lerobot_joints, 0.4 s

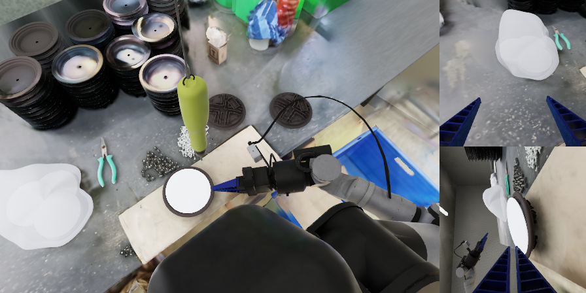R joints 28 -50 -4 -133 -121 39 -81, 273 -129 66, 57 79 -22, -13 -17 -98, 10. L joints 46 67 58 -123 109 50 118, 343 416 157, 76 -31 -57, -38 -93 0, 103. Camera 120 -27 746, 33 -25 -91, -60 -80 0
{"right_j1.pos": 28.1, "right_j2.pos": -49.9, "right_j3.pos": -4.0, "right_j4.pos": -132.8, "right_j5.pos": -120.6, "right_j6.pos": 38.8, "right_j7.pos": -80.9, "right_grip.pos": 10, "left_j1.pos": 45.8, "left_j2.pos": 66.6, "left_j3.pos": 58.4, "left_j4.pos": -122.5, "left_j5.pos": 109.4, "left_j6.pos": 49.6, "left_j7.pos": 117.7, "left_grip.pos": 100}

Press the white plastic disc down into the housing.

{"right_j1.pos": 23.8, "right_j2.pos": -66.0, "right_j3.pos": -0.4, "right_j4.pos": -141.2, "right_j5.pos": -109.0, "right_j6.pos": 24.3, "right_j7.pos": -59.3, "right_grip.pos": 0, "left_j1.pos": 45.8, "left_j2.pos": 66.6, "left_j3.pos": 58.4, "left_j4.pos": -122.5, "left_j5.pos": 109.4, "left_j6.pos": 49.6, "left_j7.pos": 117.7, "left_grip.pos": 100}
